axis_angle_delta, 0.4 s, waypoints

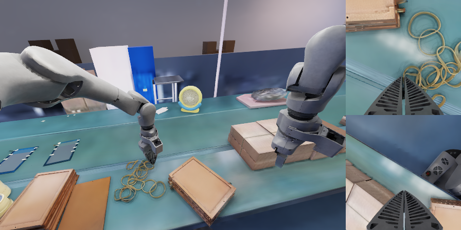R 237 -341 205, 14 -18 -97, -64 73 -22, 0. L 417 167 35, 4 3 -100, -61 79 0, 2. Base. Camera -115 26 632, 87 3 -50, 1 -100 -4

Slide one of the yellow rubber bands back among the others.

right position: 0.0 0.0 0.0; rotation: 0.91 0.09 -0.40 0.1
left position: 0.0 -0.1 -0.7; rotation: 0.05 0.20 0.98 0.2; gripper: 0.0
base: 0.0 0.0 0.0
